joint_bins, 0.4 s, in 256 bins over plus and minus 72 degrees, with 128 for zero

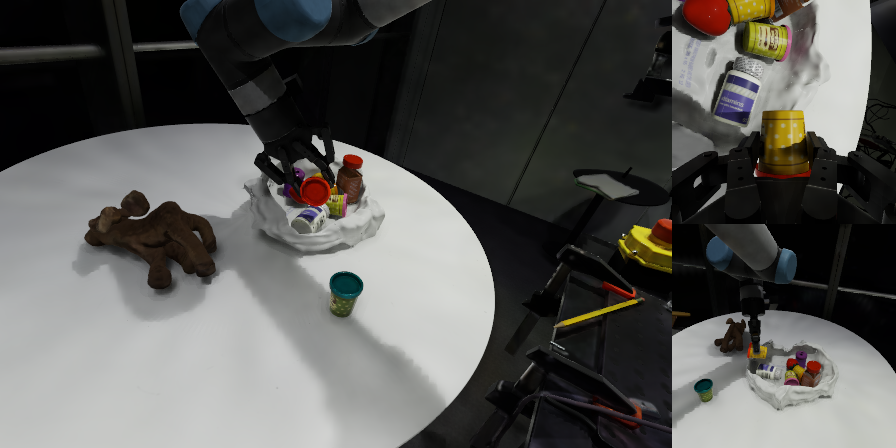R joints -178 -45 77 -95 -112 60, 613 59 129, -42 -38 -82, -67 -48 57, 42. Camera 280 486 420, 45 -70 -56, -77 -62 15

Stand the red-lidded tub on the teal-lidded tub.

140 130 130 145 109 75 5
